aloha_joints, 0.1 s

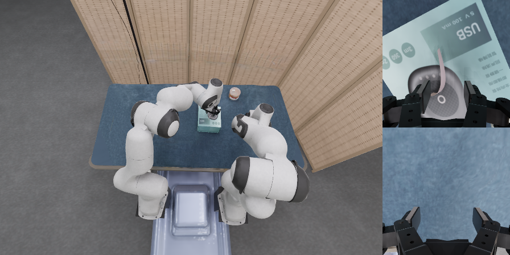R joints -27 -19 16 -160 9 141 -62, 360 -327 173, 0 0 -100, -3 -100 0, 65. L joints -9 31 -25 -106 18 133 118, 547 -92 128, 1 0 -100, 44 90 1, 40. Camera -144 12 1230, 46 2 -89, 6 -100 1
[-0.160, 0.538, -0.437, -1.844, 0.310, 2.328, 2.055, 0.47, -0.468, -0.335, 0.277, -2.799, 0.149, 2.469, -1.076, 0.77]

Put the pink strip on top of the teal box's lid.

[-0.102, 0.407, -0.486, -1.876, 0.237, 2.229, 2.112, 0.82, -0.468, -0.335, 0.277, -2.799, 0.149, 2.469, -1.076, 0.77]
